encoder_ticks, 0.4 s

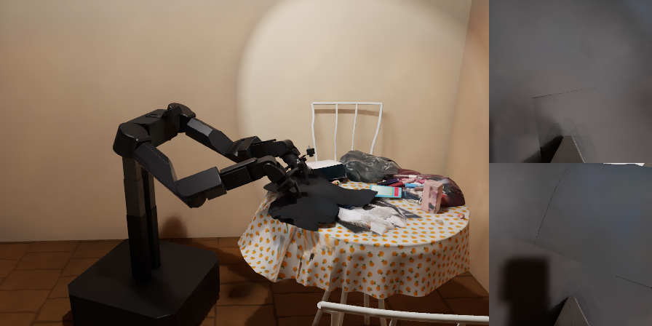R joints -66 14 42 -59 -43 -11 66, 815 -127 69, 66 19 -73, 27 -96 0, 0. L joints 68 2 -39 52 38 22 -66, 814 1 81, 64 -24 -73, -23 -97 12, 0. Torso joints 160. Base. Camera 1196 -1702 792, -34 88 -34, 93 36 0
1296,2206,2526,1372,1564,1919,2802,0,2825,2069,1599,2640,2480,2294,1296,0,160,0,0,2048

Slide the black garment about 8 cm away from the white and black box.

1266,2217,2520,1298,1560,1871,2866,51,2847,2043,1590,2738,2464,2332,1210,51,160,0,0,2046
